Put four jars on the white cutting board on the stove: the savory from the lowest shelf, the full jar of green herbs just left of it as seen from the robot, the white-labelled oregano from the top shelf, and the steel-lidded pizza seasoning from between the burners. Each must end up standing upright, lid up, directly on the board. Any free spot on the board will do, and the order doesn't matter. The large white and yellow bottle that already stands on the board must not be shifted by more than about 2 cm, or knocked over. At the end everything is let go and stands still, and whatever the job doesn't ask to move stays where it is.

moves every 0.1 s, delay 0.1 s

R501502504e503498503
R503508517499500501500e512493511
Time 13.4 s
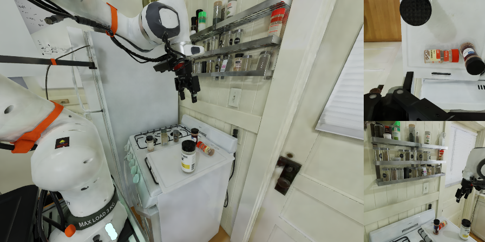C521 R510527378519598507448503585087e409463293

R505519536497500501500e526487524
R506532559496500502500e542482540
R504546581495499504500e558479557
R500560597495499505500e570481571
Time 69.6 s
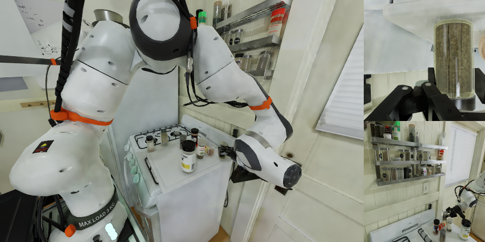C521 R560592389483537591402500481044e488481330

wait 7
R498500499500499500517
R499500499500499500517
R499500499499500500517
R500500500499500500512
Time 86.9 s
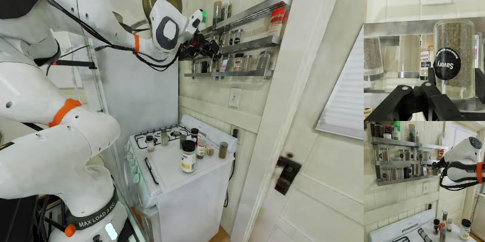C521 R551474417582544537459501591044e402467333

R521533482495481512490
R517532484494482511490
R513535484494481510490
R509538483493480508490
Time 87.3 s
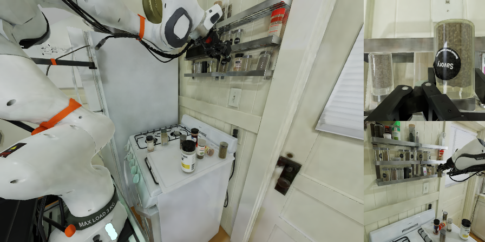C521 R557481408571554546446499584044e411461321

R506536485494481507490
R503539484494480506490e523494473
R500541484495479504490
R498540486496480503490
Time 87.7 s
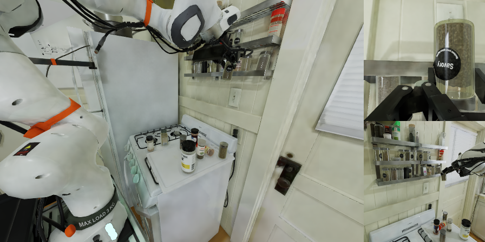C521 R560490399558559555432499573044e417459312

R495544486497480502490
R492546487497479501490
R491543490498480500490
R489544490500479499490
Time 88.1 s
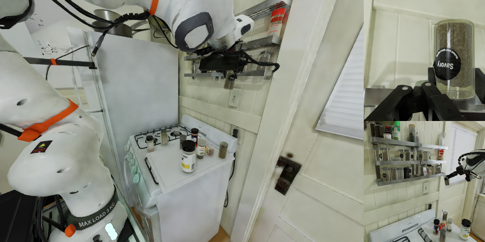C521 R559501392547561564420499559044e420459306

R487545491501478498490
R487540493501480498490
R486542493502480497490
R484543494504479497490
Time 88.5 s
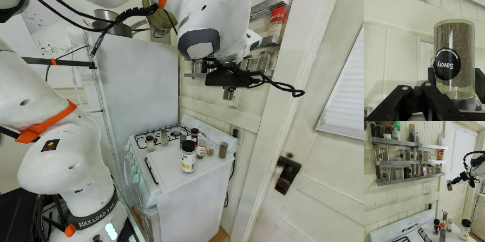C521 R557510387536558573411499545044e422459302

R486539497504481498490
R486542496505481498490
R486544497505480498490
R488540499504482498490
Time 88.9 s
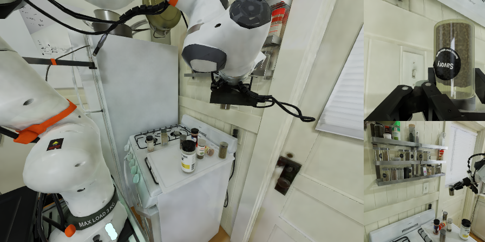C521 R552522383521552583403499526044e426459299

R488543498505482498490
R488545499505481498490
R488543499505482499490
R489547499505482500490
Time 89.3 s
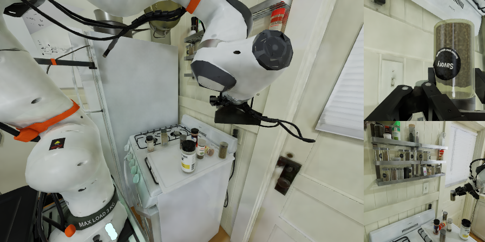C521 R548533379508546588400500509044e433458300

R489549500505482500490
R491547501504483500490
R493549501503483500490
R494551501503482501490
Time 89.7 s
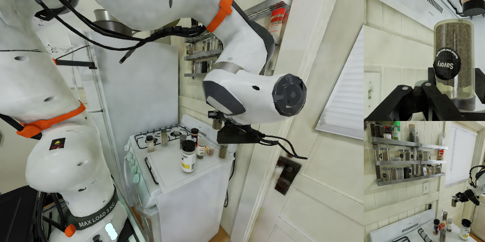C521 R543545377494540591400500493044e443458306

R495548501502483501490
R496552500502484501490
R496554499501484502490
R496551499501485502490
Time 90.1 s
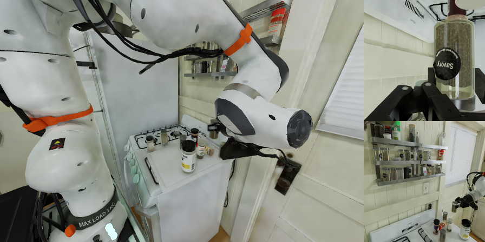C521 R540557377481538591402501479044e455461313

R496553498501486502490
R496554498501486502490
R495551499500487503490
R496551500500490503490
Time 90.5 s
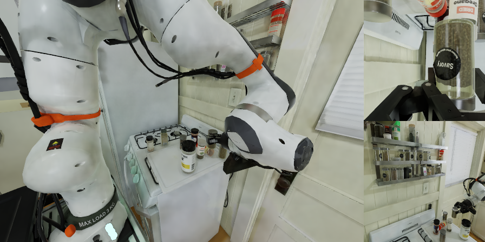C521 R538570375471537588405502468044e467465321

R496548502500492503490
R496543502500494503490
R496536503501495503490
R496527503501496503490
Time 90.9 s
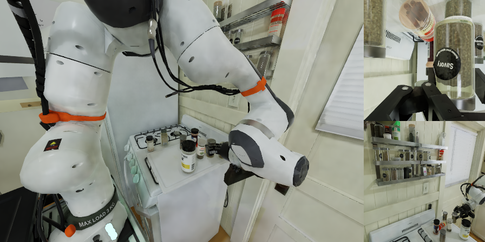C521 R538581375467538586407501464044e476470326

R497522503502497502490
R497519503502497502490
R497518503502498502490
R497517503501498503490
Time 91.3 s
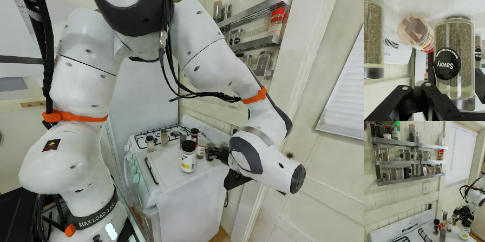C521 R538586375466538586407502463044e479473328

R496517504501498503490
R496515504501498503490
R496515504501498503490
R496516504501498503490
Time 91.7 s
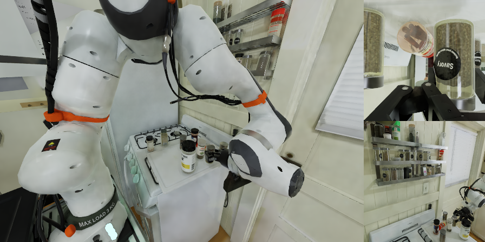C521 R538588375466538586407501463044e480474328

R497514503501498503490
R497513503501498502490
R497511503502498502490
R496509504502498502490
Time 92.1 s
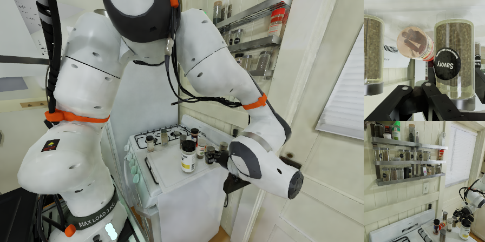C521 R538590374466538586407501463044e482475329

R496508504501498503490
R496508504501498503490
R496507503501498503490
R497505502
